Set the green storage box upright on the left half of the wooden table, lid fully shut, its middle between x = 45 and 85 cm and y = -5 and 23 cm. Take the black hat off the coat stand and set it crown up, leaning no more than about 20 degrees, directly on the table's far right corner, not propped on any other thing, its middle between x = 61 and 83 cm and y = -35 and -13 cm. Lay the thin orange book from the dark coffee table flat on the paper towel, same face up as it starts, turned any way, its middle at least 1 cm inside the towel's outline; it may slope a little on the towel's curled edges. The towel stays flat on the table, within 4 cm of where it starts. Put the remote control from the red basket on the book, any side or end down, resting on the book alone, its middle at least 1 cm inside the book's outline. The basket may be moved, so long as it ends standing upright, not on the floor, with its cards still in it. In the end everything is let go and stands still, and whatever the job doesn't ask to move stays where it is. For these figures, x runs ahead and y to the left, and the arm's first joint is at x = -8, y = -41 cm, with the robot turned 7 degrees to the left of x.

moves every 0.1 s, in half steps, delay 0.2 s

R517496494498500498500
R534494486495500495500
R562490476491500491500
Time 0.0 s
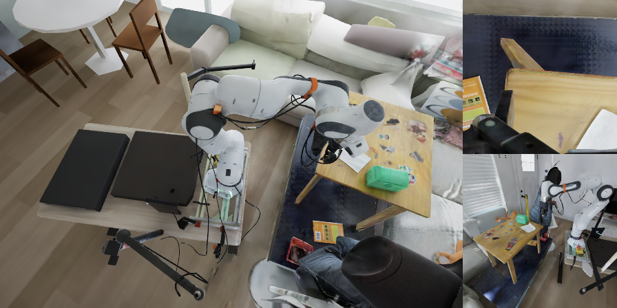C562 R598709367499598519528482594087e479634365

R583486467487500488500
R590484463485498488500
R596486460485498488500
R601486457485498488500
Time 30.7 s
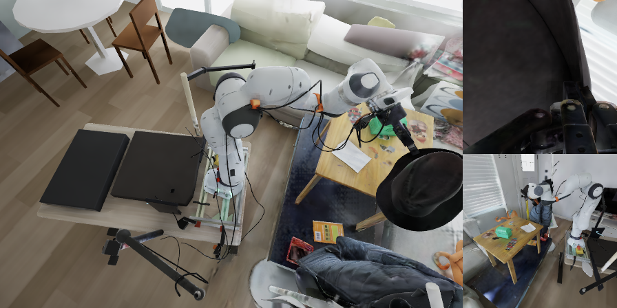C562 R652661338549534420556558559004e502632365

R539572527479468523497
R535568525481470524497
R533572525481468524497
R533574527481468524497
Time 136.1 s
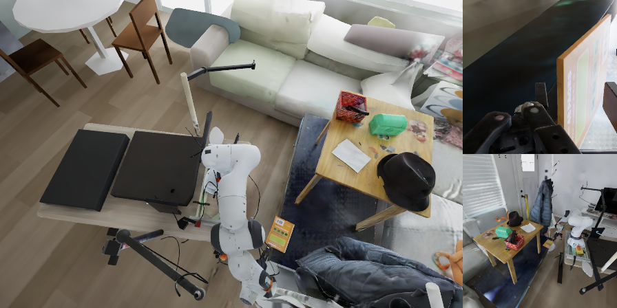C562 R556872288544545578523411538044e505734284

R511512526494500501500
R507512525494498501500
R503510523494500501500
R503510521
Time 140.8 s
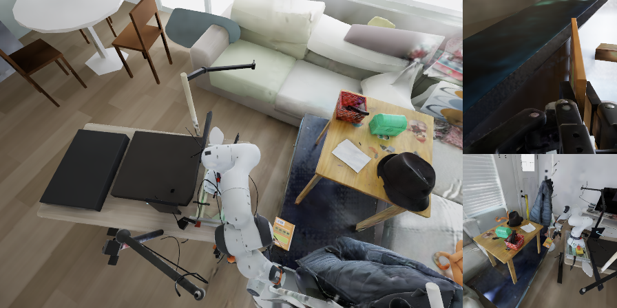C562 R563859297542548577522412543008e510715282

R521358523516510498494
R516340528523512497494
R516322530529512496494
R516348528527510495494
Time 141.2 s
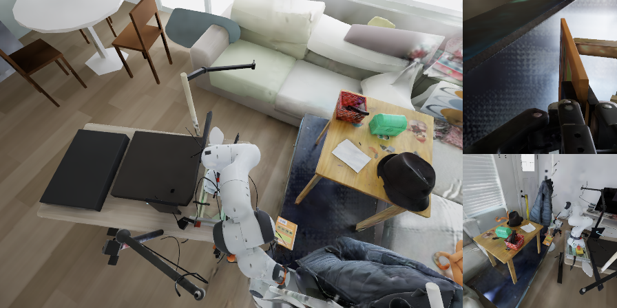C562 R565844296542548577523412542007e509701283

R519334527529512494494
R519320527531512494494
R521350527527512494494
R521336525527512495494
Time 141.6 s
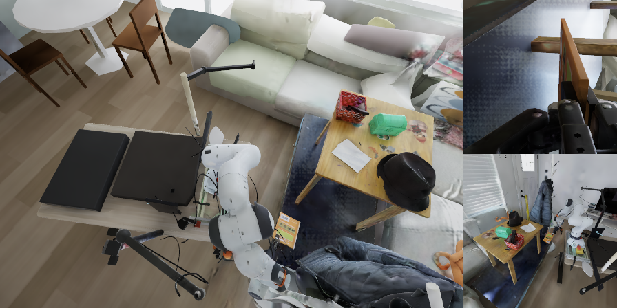C562 R564828298544542579524409534007e506690285

R523322525527512494494e487394549
R523348523525510495494
R523334521523512495494
R528320520525514495494
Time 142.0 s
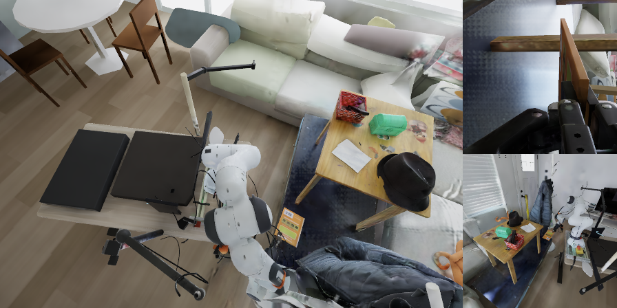C562 R565812299548534581524406526007e503680289

R525348522523512493494
R526334518521512493494
R530322518523514493494
R530350518521512493494
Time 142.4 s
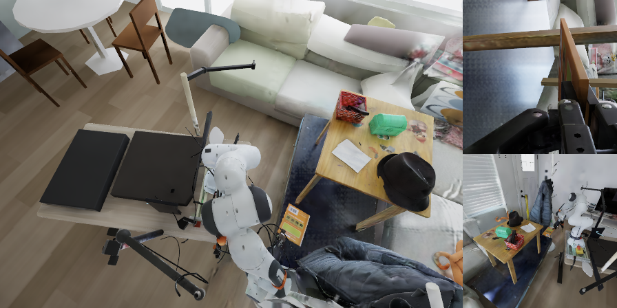C562 R566795299551529581524405519007e502670294

R532336518519514494494
R538324519521514493494
R534350519519512492494
R538340521517514492494
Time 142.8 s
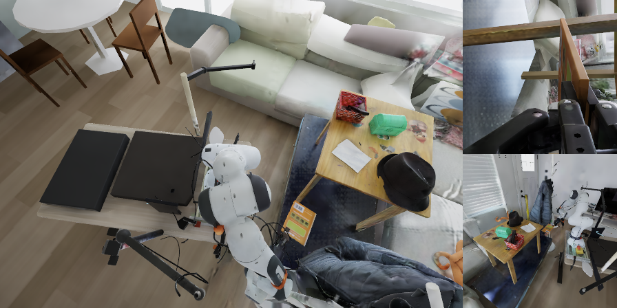C562 R568779299555524580523404513007e500661301

R543328522517516492494
R537354523517512492494
R543342528515512494494
R550332533515514492494
